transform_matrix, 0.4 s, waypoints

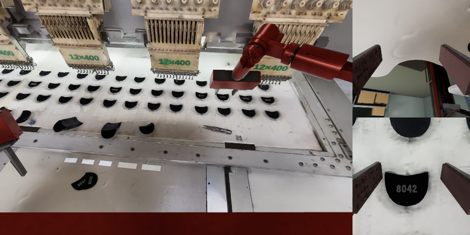R 666 -215 23, 47 -4 -88, -6 -100 1, 68. L 271 461 80, -46 -22 -86, 44 -90 0, 67. Base. Head 0 52. Camera 113 1 534, 62 0 -78, 0 -100 0
right matrix: 0.881 -0.064 0.468 0.666 -0.053 -0.998 -0.037 -0.215 0.470 0.008 -0.883 0.023; gripper: 0.068
left matrix: 0.771 0.444 -0.455 0.271 0.384 -0.896 -0.223 0.461 -0.507 -0.003 -0.862 0.080; gripper: 0.067
base: 0.000 0.000 0.000
head: -0.001 0.900

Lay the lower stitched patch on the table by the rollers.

right matrix: 0.881 -0.065 0.468 0.666 -0.053 -0.998 -0.038 -0.211 0.469 0.008 -0.883 0.023
left matrix: 0.772 0.444 -0.455 0.271 0.383 -0.896 -0.224 0.461 -0.507 -0.001 -0.862 0.080
head: 0.000 0.896
